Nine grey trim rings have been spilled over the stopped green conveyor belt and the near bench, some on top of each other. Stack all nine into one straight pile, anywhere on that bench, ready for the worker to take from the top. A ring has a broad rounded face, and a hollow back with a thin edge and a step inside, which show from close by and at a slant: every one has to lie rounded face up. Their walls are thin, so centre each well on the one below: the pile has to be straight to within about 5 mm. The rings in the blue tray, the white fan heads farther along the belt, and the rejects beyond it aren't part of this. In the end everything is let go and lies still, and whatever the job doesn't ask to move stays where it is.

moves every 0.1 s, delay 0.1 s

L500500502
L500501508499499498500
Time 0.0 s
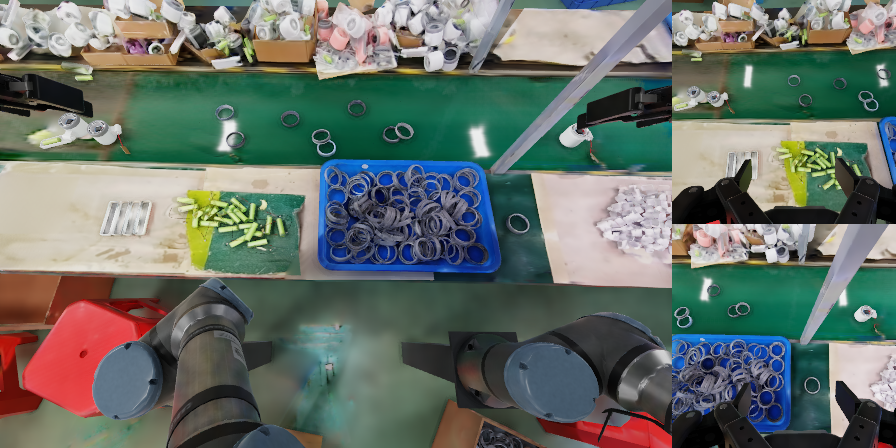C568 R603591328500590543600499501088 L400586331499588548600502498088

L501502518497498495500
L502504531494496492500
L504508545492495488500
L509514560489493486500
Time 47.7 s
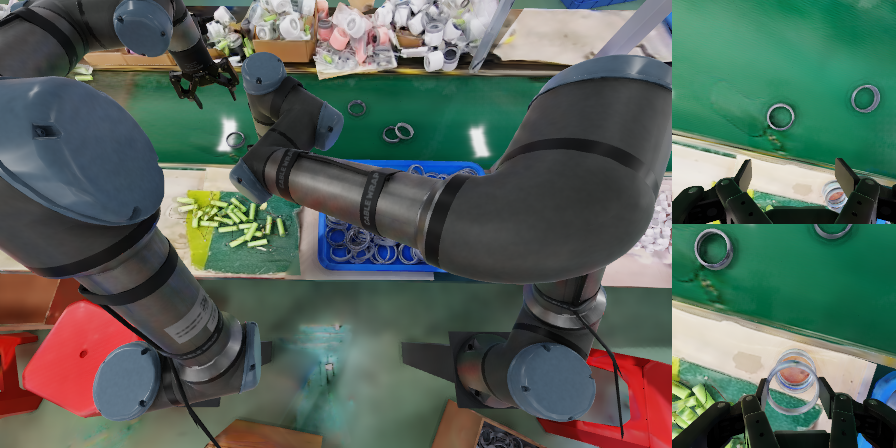C568 R462672361492600504597507525057 L423652396508600495597494525088

R501504500498500497490 L498501502502500503500
R501504500498500497490 L498501502502500503500
R502504500498500497490 L498501502502500503500
R502504500498500497490 L498501503502500503500
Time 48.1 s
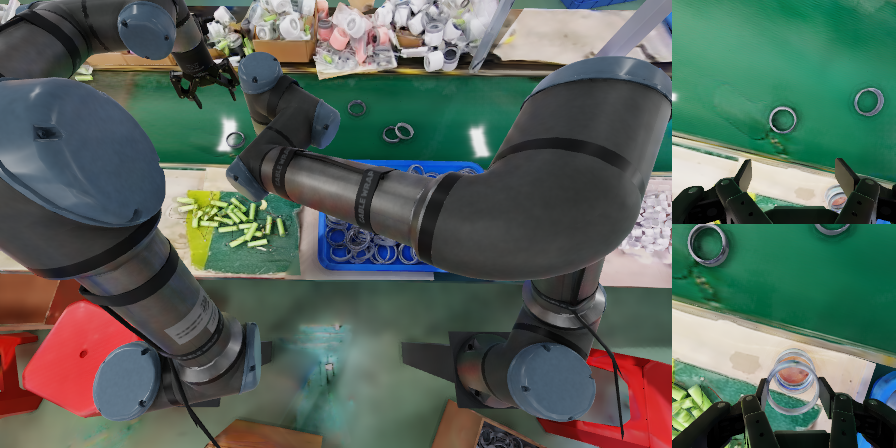C568 R462673361494600503597505525057 L423653397506600496597496525088

R502504501498500497490 L498501503502500503500
R502504501498500497490 L498501503502500503500
R501504501498500497490 L498501502502500503500
R502504501498500497490 L498501502502500503500
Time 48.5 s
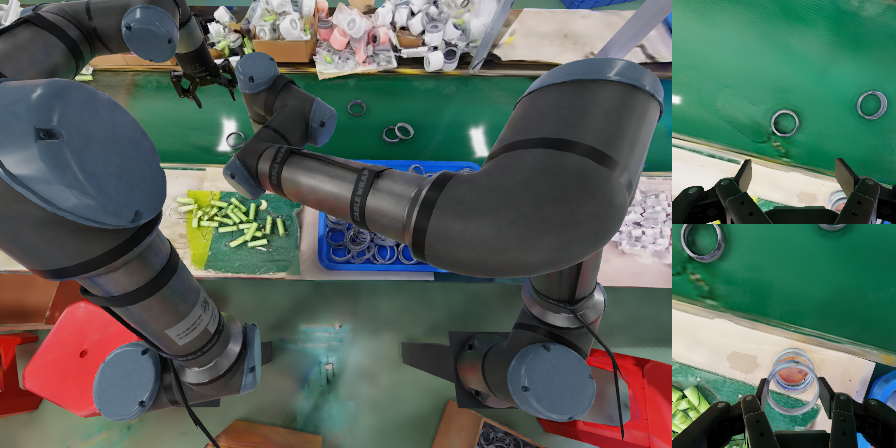C568 R462674361497600501597503525057 L422653398503600498597497524088

R502504501499500497490 L498501502502500503500
R502503501 L499501501502500503500
R502502501
hold
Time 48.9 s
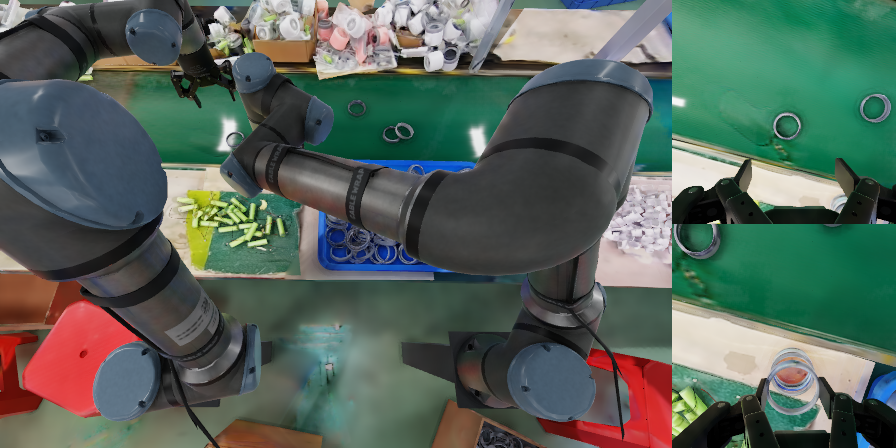C568 R463675361499600500597501525057 L422654398501600499597499524088

hold
hold
hold
hold
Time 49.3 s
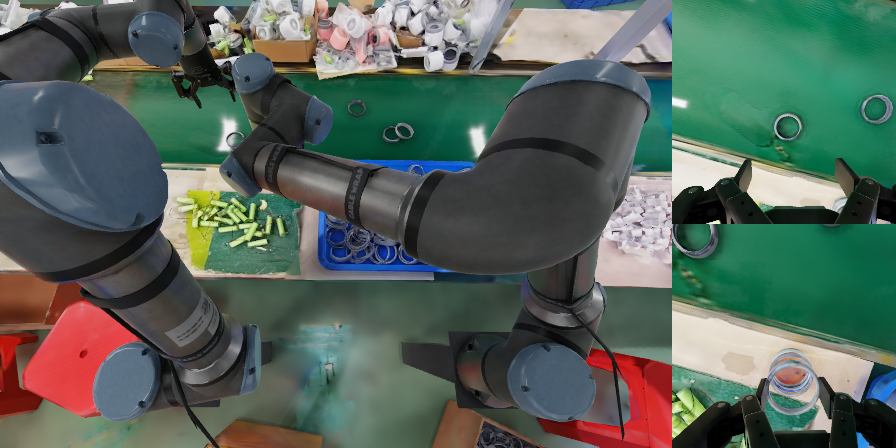C568 R463675361500600500597500525057 L422654398500600500597500524088

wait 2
L499520503
L498565505
L498608504
L498601502
L499598498
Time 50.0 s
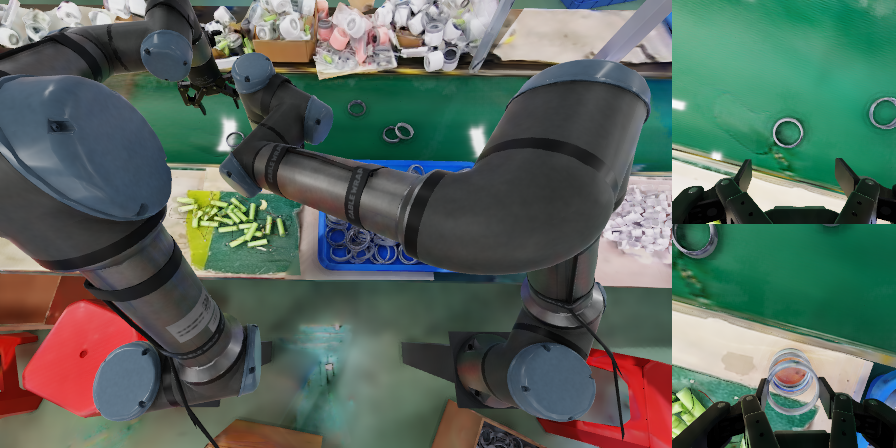C568 R463675361500600500597500525057 L422665399499600501597500524088

L499567497
L500544497
L500525498
L499514498
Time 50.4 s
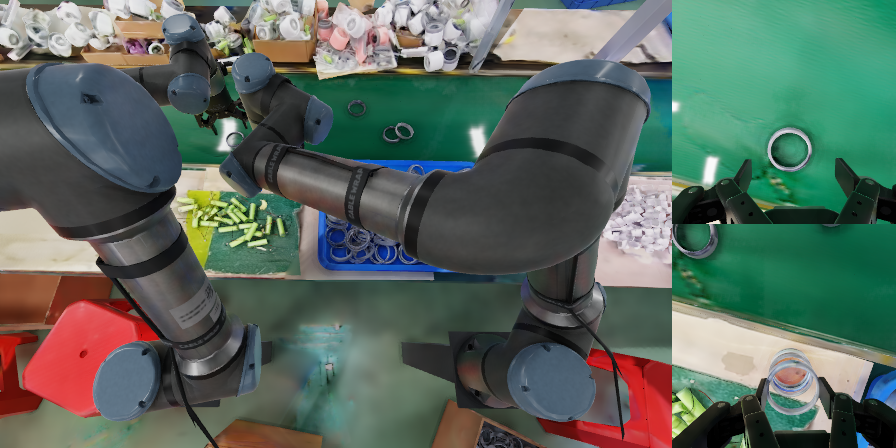C568 R463675361500600500597500525057 L422683399499600500597500524088

L499508499
L499505499
L499503500
hold
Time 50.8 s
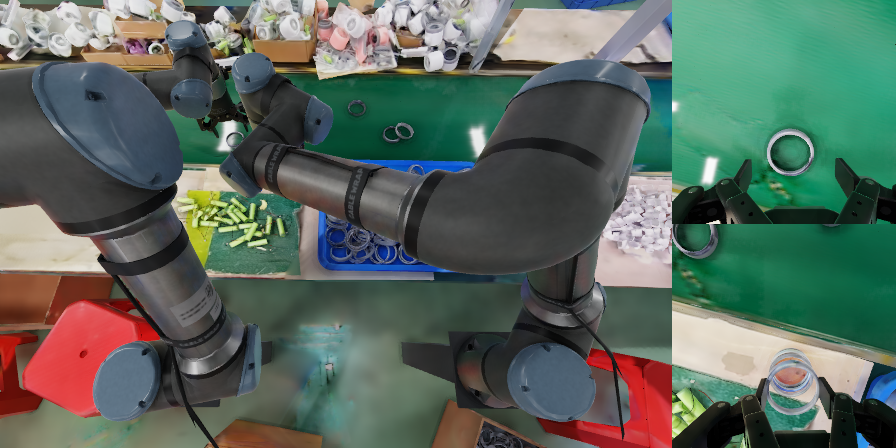C568 R463675361500600500597500525057 L421686399500600500597500524088

hold
hold
hold
hold
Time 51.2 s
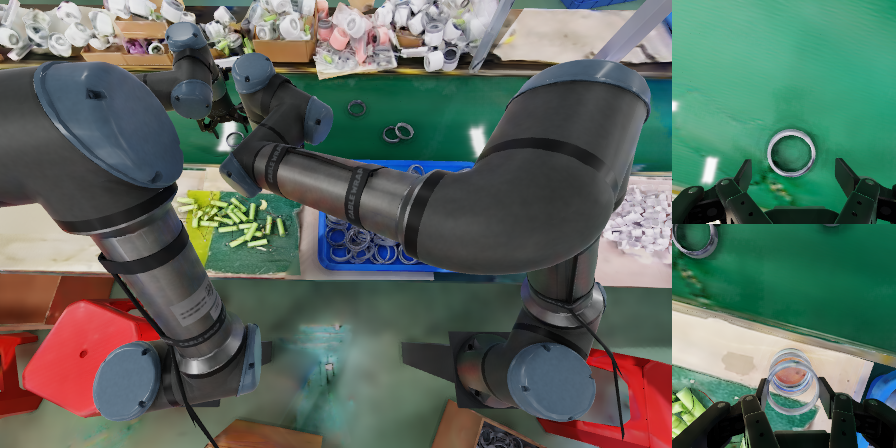C568 R463675361500600500597500525057 L421686399500600500597500524088

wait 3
R500504500 L500505500500500500488
R500509500 L499510501500500500488
R500513501 L499516501500500500488
R499517501 L499520501
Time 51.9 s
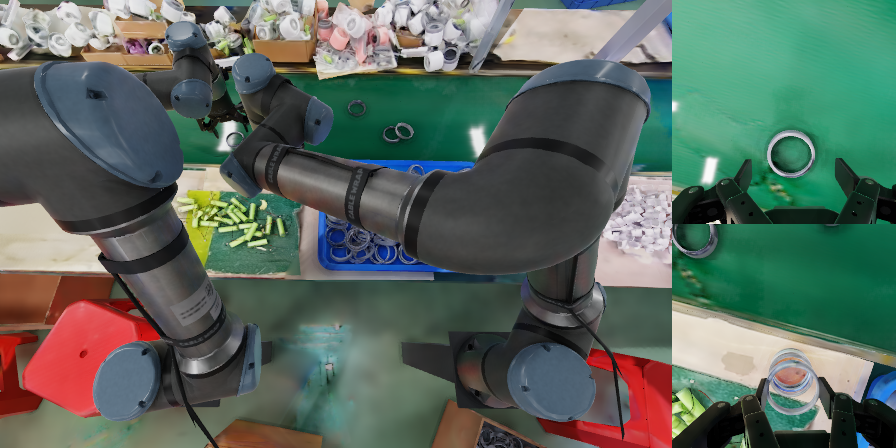C568 R463676361500600500597500525057 L421686399500600500597500524082

R500516501 L499519500
R500514500 L499515499
R500510500 L500511499
R500507500 L500507499
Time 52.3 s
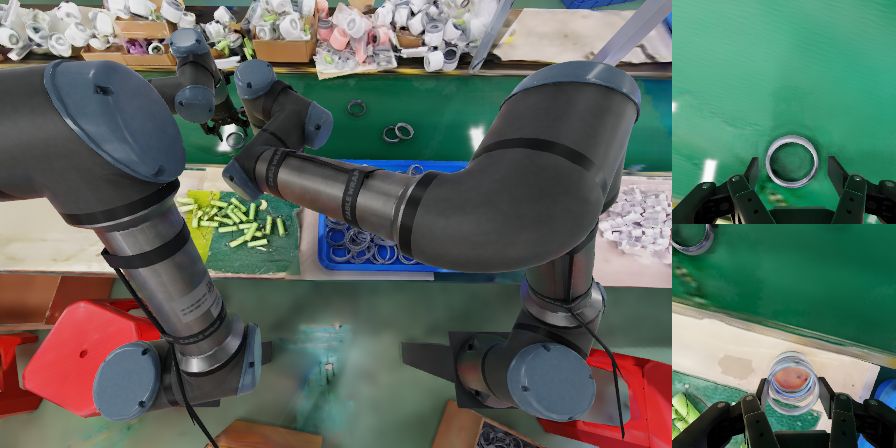C568 R463679361500600500597500525057 L421690399500600500597500524076

R500505500 L500505499
R500504500 L500504499
R500503500499500499519 L500503499500500500460
R500502500499500499519 L500502499500500500460
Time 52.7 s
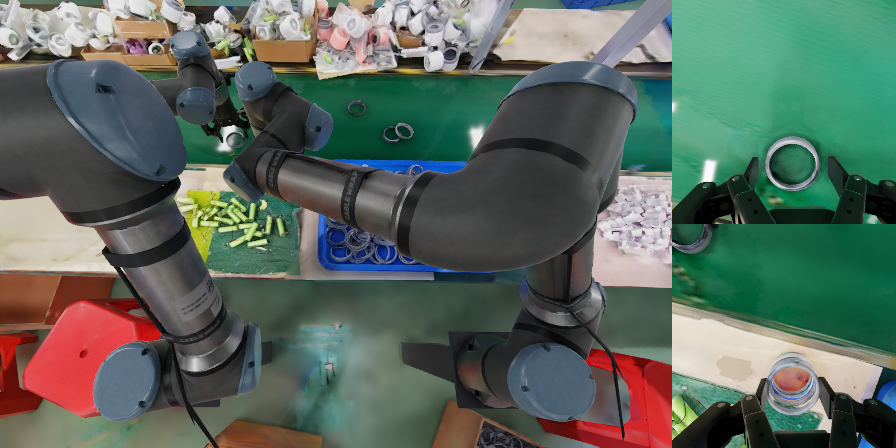C568 R463680361500600500597500525057 L421691399500600500597500524076

R500501500499500499519 L500501499500500500460
R500500500500500500519
R500499500500500500512 L500500500500500500460
L500499499500500500460
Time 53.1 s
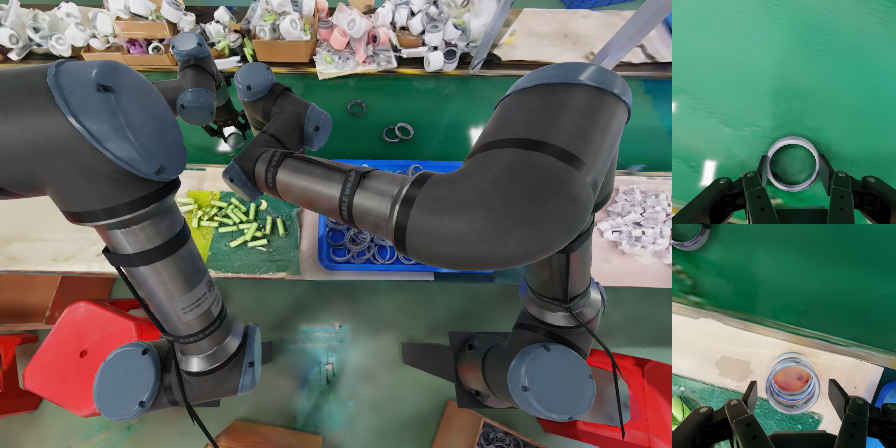C568 R463681361500600500597500525076 L421692399500600500597500524057

R500486500500500500512 L500487499500500500460
R500473500500500500512 L500474499500500500460
R515461508500500500512 L512462489
R529452515501500501512 L524452480
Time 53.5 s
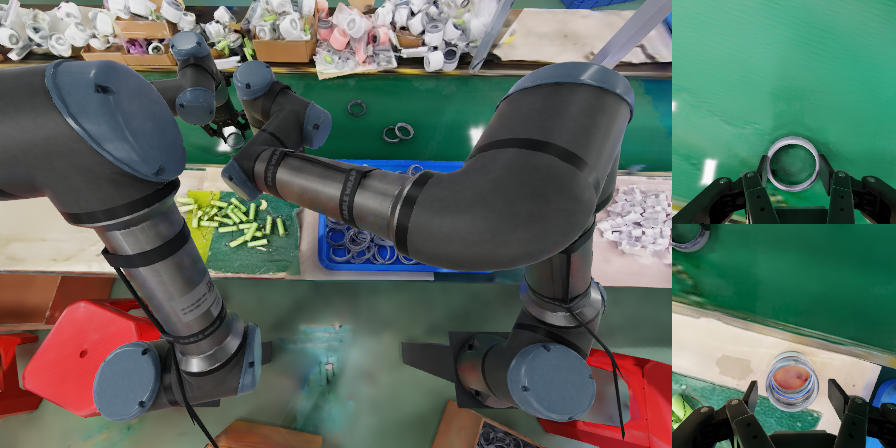C568 R463679361501600499597500525081 L421690399500600500597500524057

R529461515 L524460481
R523472512 L520471484
R515484507 L512482490
R508492503 L507490495
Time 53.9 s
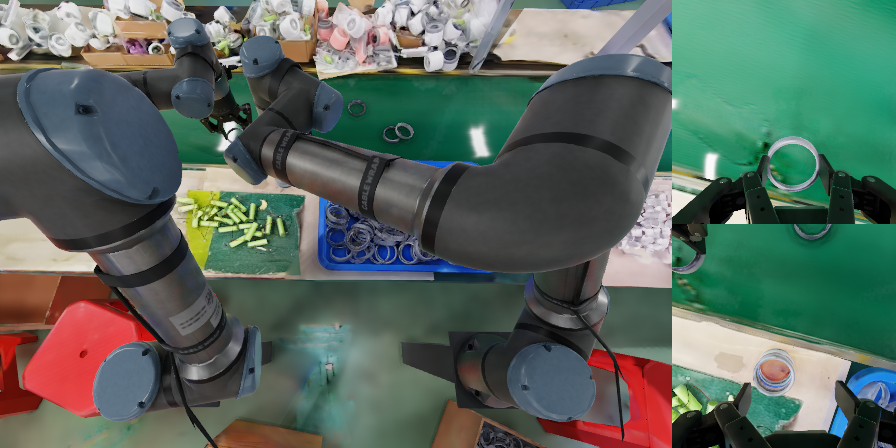C568 R469669364500600500597500525087 L426681395500600500597500524057

R504496501 L504494498
L502496499
R499501499 L501497500
R497502499 L500498500
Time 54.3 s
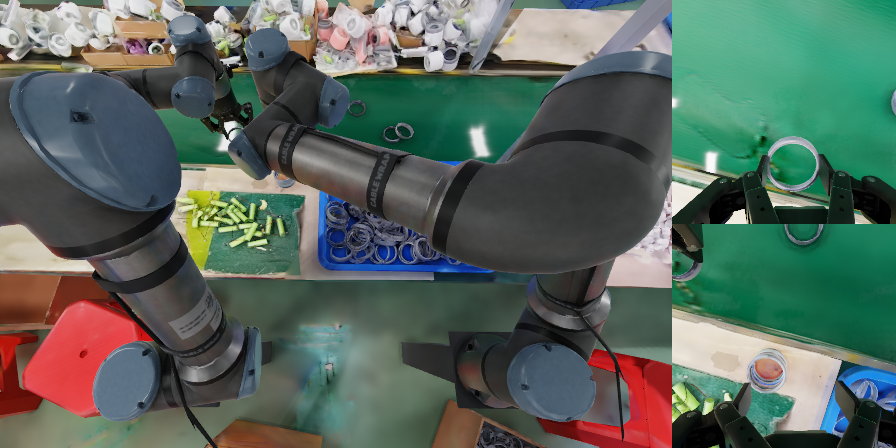C568 R471667365500600500597500525087 L427680394500600500597500524057

R497503499
R497503499
R497503499
R497502499
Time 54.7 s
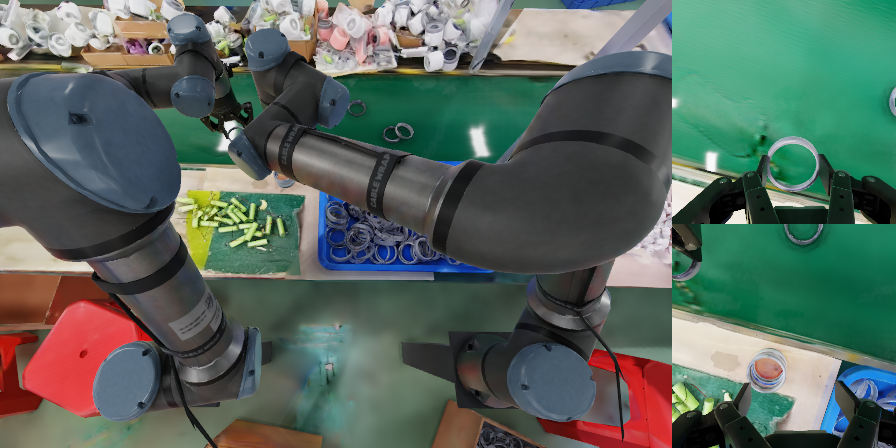C568 R471667365500600500597500525087 L427679394500600500597500524057

hold
hold
hold
hold
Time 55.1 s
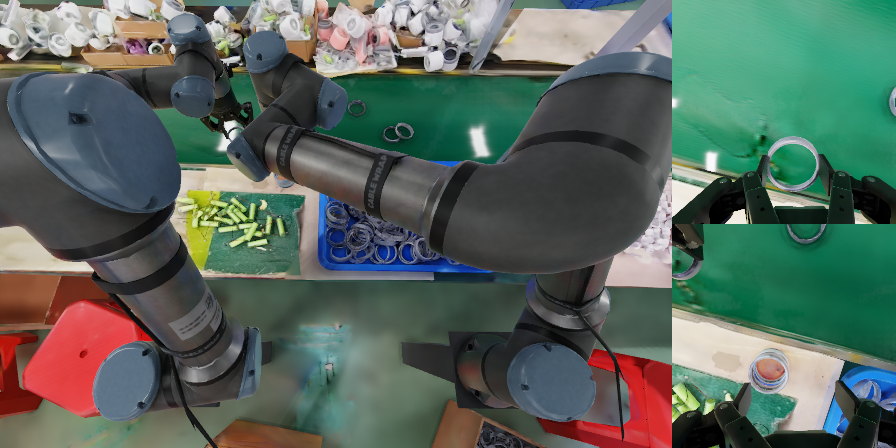C568 R470668364500600500597500525087 L427679394500600500597500524057

hold
R505500504499503500500
R515503513498509501500
R532507527497519502500
R553512542496531503500
R574516556495542504500
R594520566493553505500
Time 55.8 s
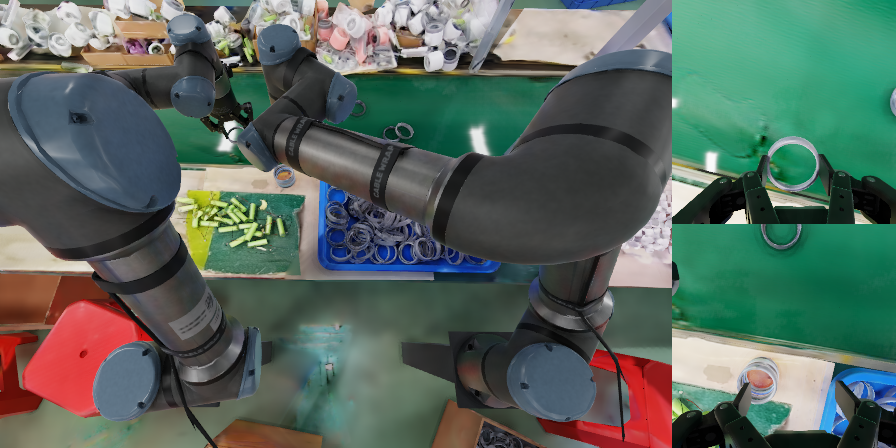C568 R476669370498600498599502512087 L427679394500600500597500524057

R612523572492561505500
R592519557493549504500
R601520556493553505500
R610521554492556505500
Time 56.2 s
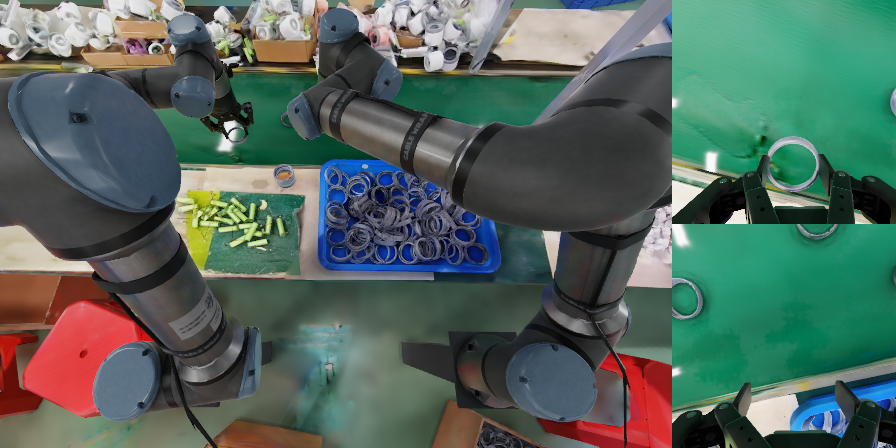C568 R499673386493600495594505468087 L427679394500600500597500524057

R623522553491561506500
R600518541492549505500
R603517537492549505500
R600516531492547505500
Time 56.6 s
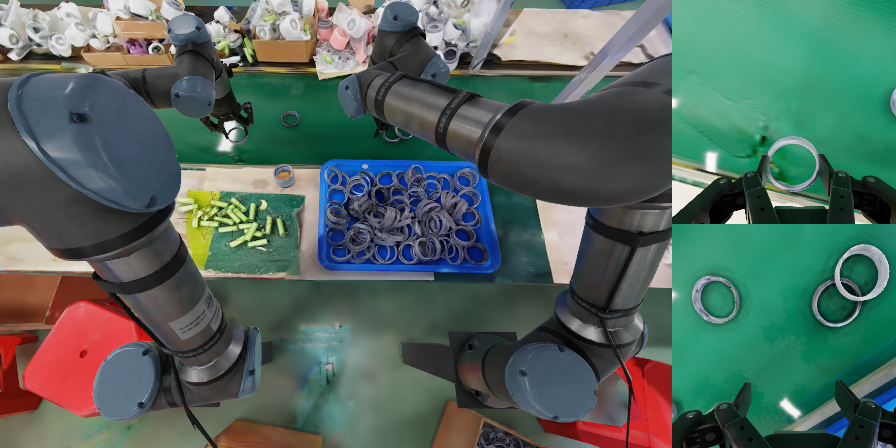C568 R525678398485599494570506429087 L427679394500600500597500524057

R599515527492547505500
R590514522493542505500
R571511515494533504500
R548508509496522502500
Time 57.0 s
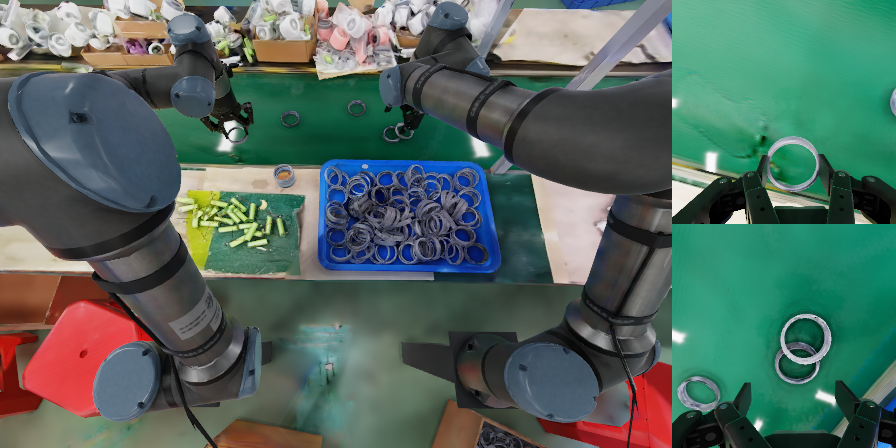C568 R547681405479598494539503408087 L427679394500600500597500524057

R529505505498513501500
R515503502499507501500
R508502500499503500500
R504502500
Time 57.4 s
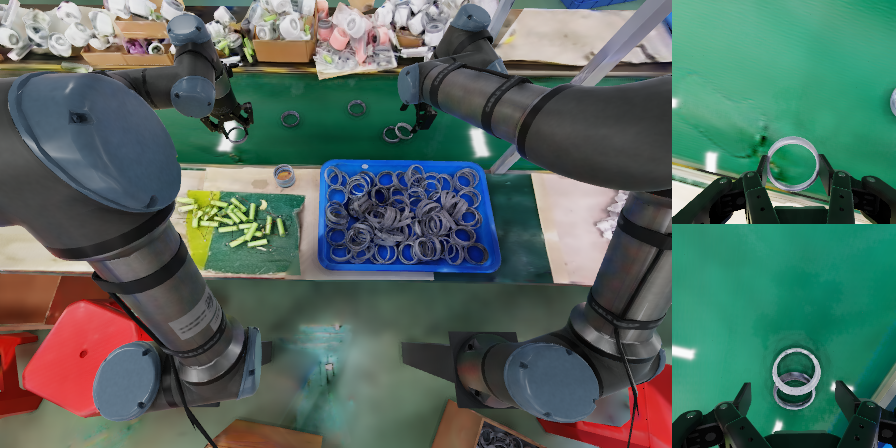C568 R556682406477597495526502403087 L427679394500600500597500524057

R503502499
R502501499
hold
hold
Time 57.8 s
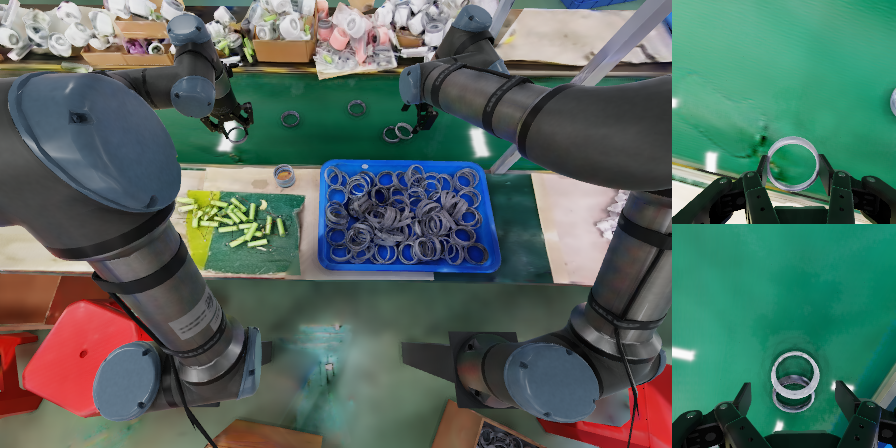C568 R557683406477597495525501403087 L427679394500600500597500524057

hold
L527494483
L581483442
L627475396
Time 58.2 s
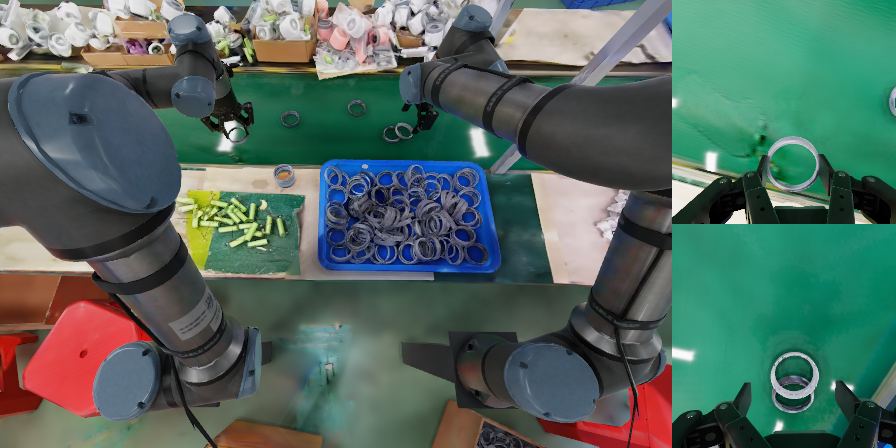C568 R557683406477597495525501403087 L429679393500600500597500524057

L615478403
L585484423
L567489429
L543493452
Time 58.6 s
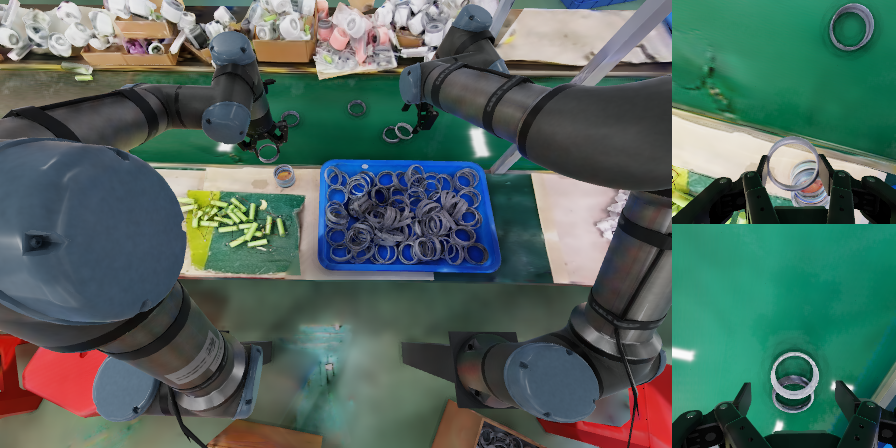C568 R557683406477597495525501403087 L455673372500600500597500524057

L529496466
L516498480
L508499489
L503500495
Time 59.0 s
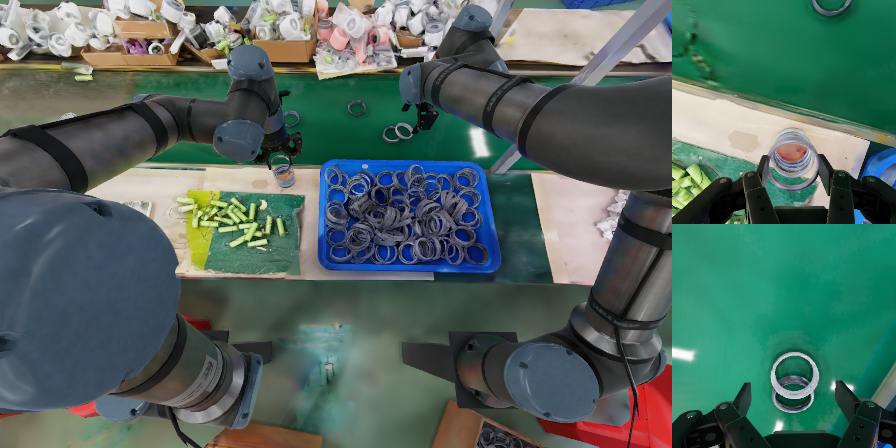C568 R557683406477597495525501403087 L463672363500600500597500524057

L502500497
hold
hold
hold
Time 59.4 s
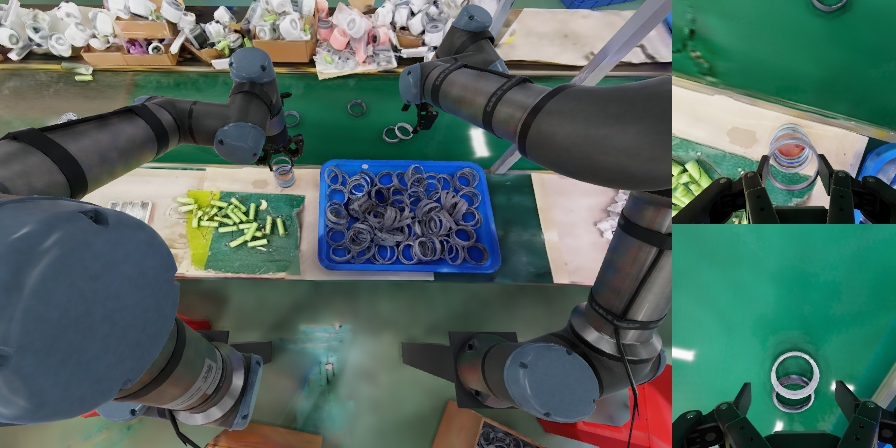C568 R557683406477597495525501403087 L464672361500600500597500524057

hold
hold
R500505498500500500488
R500509497501500499488
R500513496501500499488 L499505501
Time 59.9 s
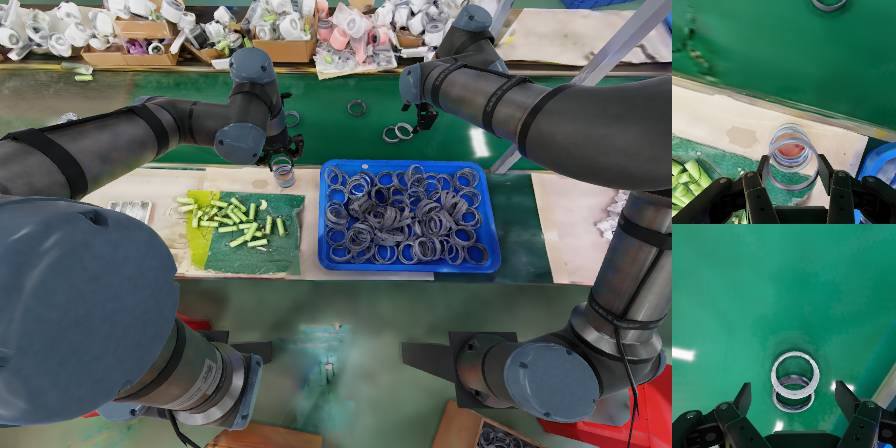C568 R557683406477597495525501403087 L464672361500600500597500524057

R499516496 L499510501
R498517496 L499514501
R498519497 L500518500
R498516498 L500516499
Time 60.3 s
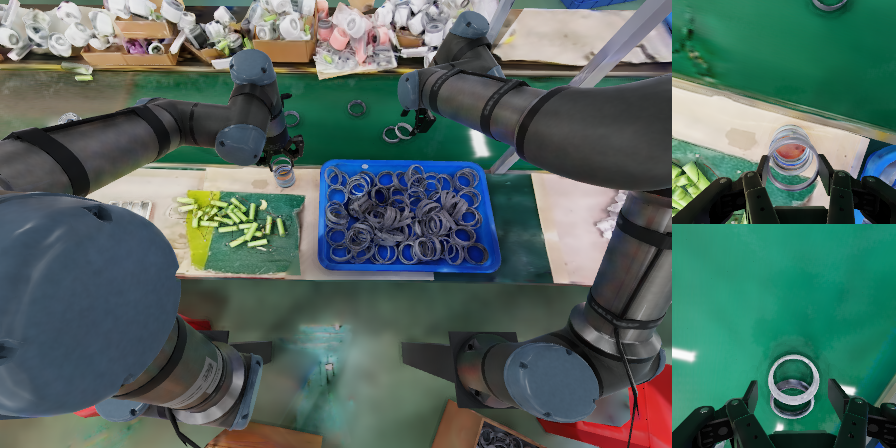C568 R557686405477597496525502403075 L464674362500600501597500524057

R498513498 L500513499
R499509499 L500509499
R499507499 L500507499
R500505499 L500505499
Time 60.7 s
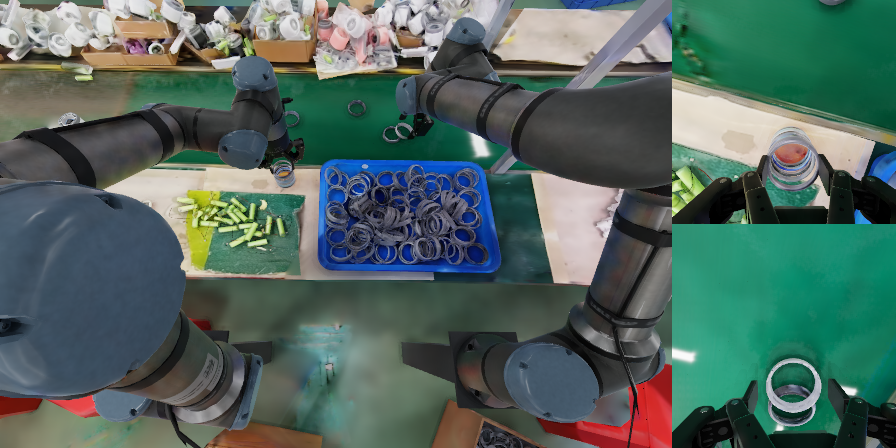C568 R556689405478597496525502403075 L464677362500600501597500524057

R500504499 L500503499
R500503499499500500460 L500502499499500500519
R500503499499500500460 L500502499499500500519
R500502499499500500460 L500501499499500500519
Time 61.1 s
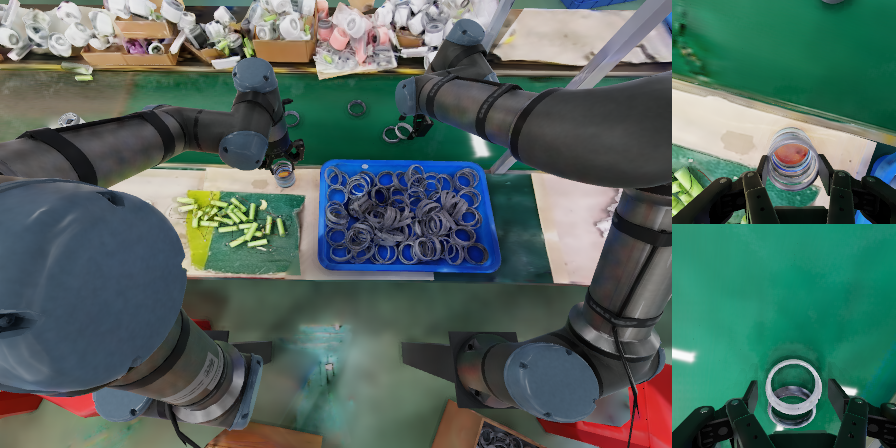C568 R556689405478597496525502403075 L464677362500600500597500524057

L500500500499500500519
R500499500500500500460 L500499500500500500513
R500499500500500500460
R500486500500500500460 L500486500500500500512
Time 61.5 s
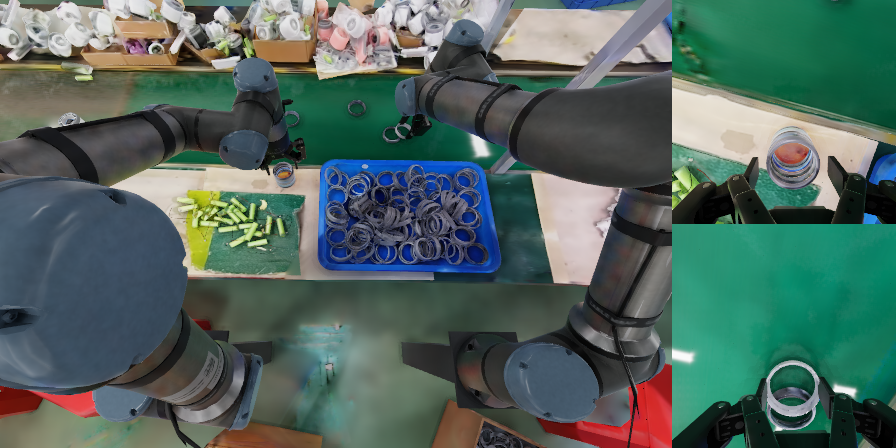C568 R556690405478597495525501403057 L464678361500600500597501524076

R500474500500500500460 L500474500500500500512
R494463496507498503490 L503465500494497495512
R487454493514496508490 L506460501488494490512
R476451485520494511490 L510458500483491486500
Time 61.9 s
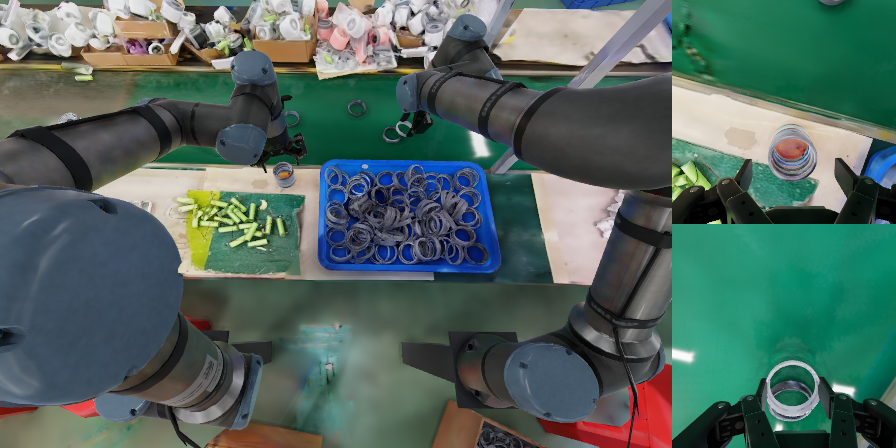C568 R556686405477597496525502403057 L464673361501600498597500525087

R467450479524493514490 L514458500479489483500
R461449474526492515490 L516458500477488482500
R457449471527491516490 L518459500476488481500
R456448470527491516490 L519459501475488481500
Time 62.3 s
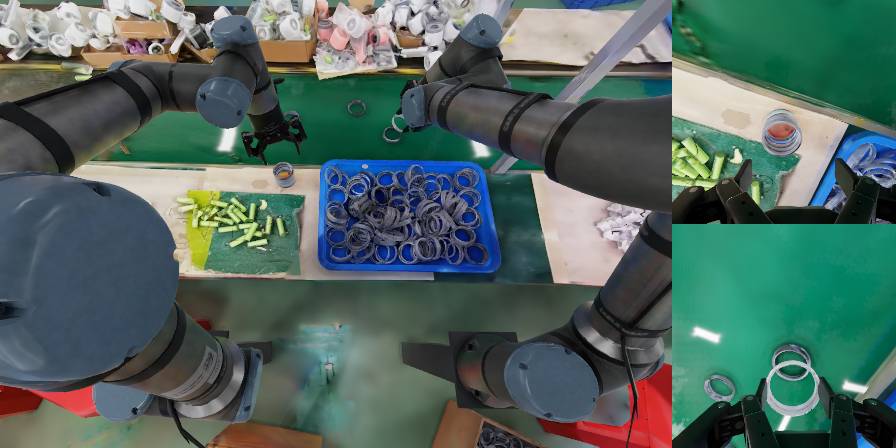C568 R549674400467594512529522407057 L467663361514597482594493533088

R455448469527491516490 L519458501475487481500
R455448468527491516490 L519458501475487481500
R455448468527491516490 L519458501475487481500
R455448467528491516490 L519458501475487481500
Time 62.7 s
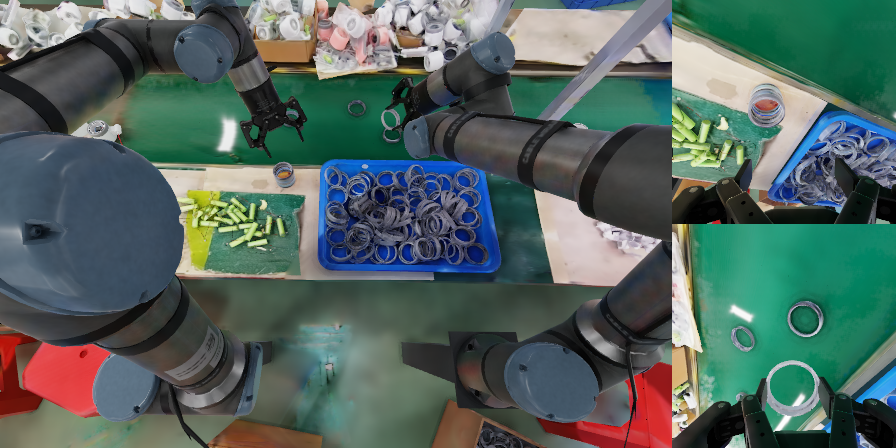C568 R539664394456585527531543415057 L471655361529590467589487543088

R455448467528491516490 L519458501474488481500
R455447467528491516490 L519458502474488481500
R455447467527491517490 L519458502474488480500
R455447467527491517490 L518458503475488480500
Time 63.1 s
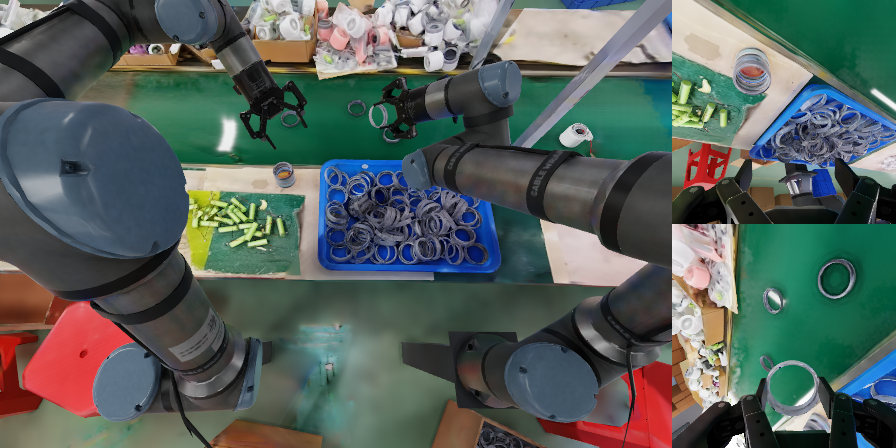C568 R527651386441569543529567432057 L476644361548573451581484557088

R455447466527491517490 L518458503475487481500
R455447466527491517490 L518458503475487481500
R455447466528491516490 L518459503475487481500
R455448466527491516490 L518459503475487481500
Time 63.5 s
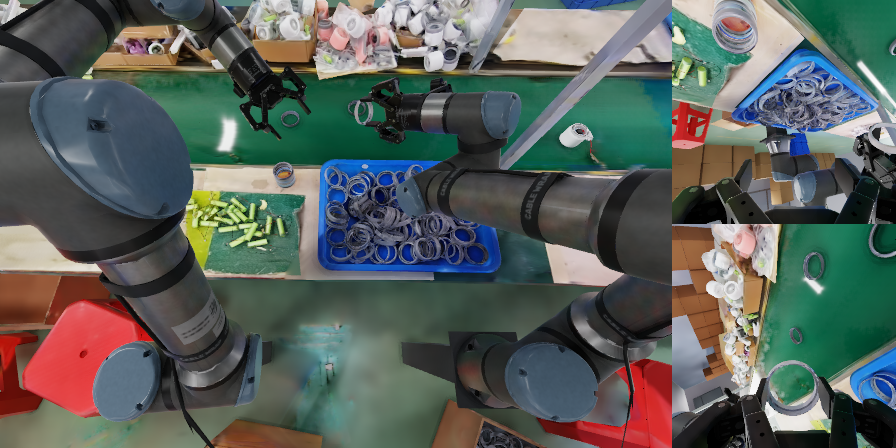C568 R516639379430549551523584451057 L480634362564552444572485568088

R456449466527492516490 L518459504475487481500
R456449466527492516490 L518458504475488481500
R456449465527492516490 L518458504475488481500
R456449465527491516490 L518458504474488481500
